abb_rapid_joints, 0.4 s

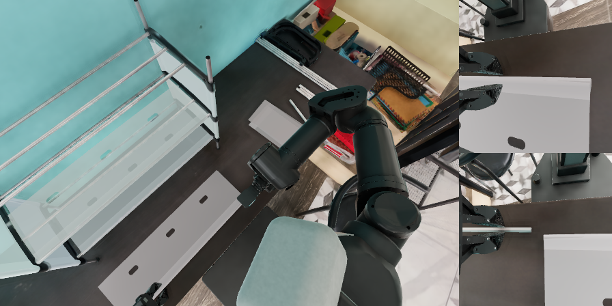R joints 107 -126 -84 -141 -52 89 11, 247 -230 40, 0 -9 -100, 100 -3 0, 9. L joints 38 55 10 -130 157 -23 64, 265 314 15, 13 -26 -96, 99 0 14, 16. Camera 206 16 996, 24 -25 -94, -72 -69 0
T_ROB_R: MoveAbsJ [107.5,-125.6,-83.8,-140.9,-52.2,89.3,11.0], vmax, fine, tool0;
T_ROB_R: g_MoveTo 9.5;
T_ROB_L: MoveAbsJ [38.1,55.0,10.0,-130.0,157.1,-22.6,64.3], vmax, fine, tool0;
T_ROB_L: g_MoveTo 15.8;

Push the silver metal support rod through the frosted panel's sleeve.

T_ROB_R: MoveAbsJ [104.9,-127.3,-80.7,-137.7,-59.0,86.2,4.8], vmax, fine, tool0;
T_ROB_R: g_MoveTo 0.0;
T_ROB_L: g_MoveTo 0.0;
